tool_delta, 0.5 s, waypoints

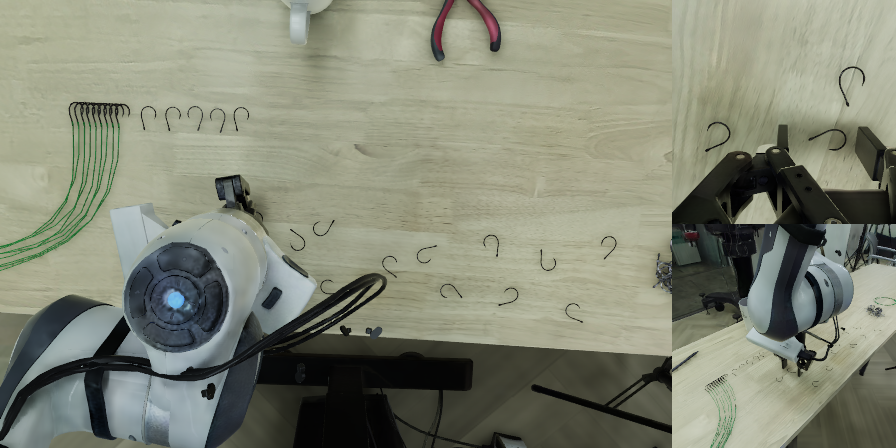R -116 732 -119, -2 100 -3, -16 3 99, 54. Camera 751, -2 99 -15, 100 2 0

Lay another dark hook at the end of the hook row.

R495505507497497497501
